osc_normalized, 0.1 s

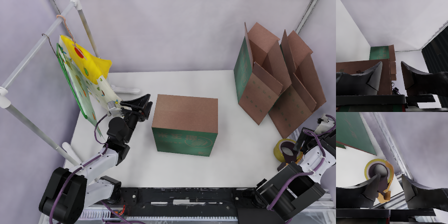R 195 -518 109, 57 -34 -75, -45 -89 6, 64. L 340 156 262, 96 -27 8, -8 2 100, 55. Camera -147 24 953, 53 5 -85, 3 -100 -5

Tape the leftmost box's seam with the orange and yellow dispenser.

[0.001, 0.002, 0.001, 0.000, 0.000, 0.000, -0.53, -0.002, -0.001, -0.005, 0.006, 0.004, -0.004, -0.30]
